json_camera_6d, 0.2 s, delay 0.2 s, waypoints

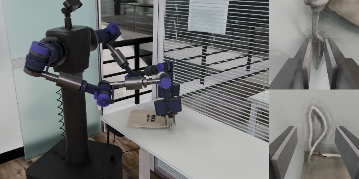R 221 216 1802, 16 91 38, -98 19 -3, 40. L 244 125 2120, 0 94 34, -95 11 -29, 13. Camera 878, 0 -94 -34
{"right": {"position": [0.221, 0.216, 1.802], "rotation": [0.095, 0.364, -0.927, -0.982, 0.187, -0.027], "gripper": 0.040}, "left": {"position": [0.244, 0.125, 2.120], "rotation": [0.310, 0.327, -0.893, -0.951, 0.107, -0.291], "gripper": 0.013}}

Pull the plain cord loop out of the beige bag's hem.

{"right": {"position": [0.221, 0.223, 1.817], "rotation": [0.107, 0.356, -0.928, -0.980, 0.195, -0.039], "gripper": 0.041}, "left": {"position": [0.243, 0.125, 2.120], "rotation": [0.310, 0.328, -0.892, -0.951, 0.106, -0.292], "gripper": 0.000}}
